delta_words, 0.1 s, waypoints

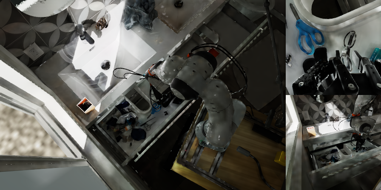R 103 1447 458, -28 95 -11, -35 0 94, 29. Camera 1240, 0 95 30, 100 0 0

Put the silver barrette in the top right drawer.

R right 2 up 4 away 1 cw 1 close 28
